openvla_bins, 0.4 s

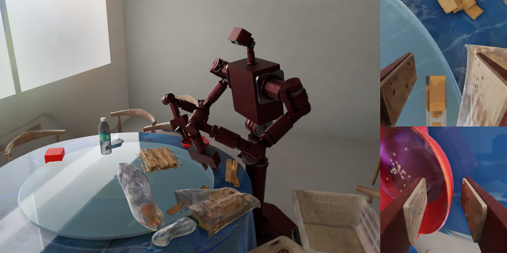R -30 72 2218, 35 94 -2, -63 25 73, 27. L 96 202 1594, 31 68 67, 78 22 -58, 43. Camera 871, 0 -94 -34

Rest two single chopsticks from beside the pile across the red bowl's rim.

123 113 127 128 128 128 97 128 128 128 128 128 128 150
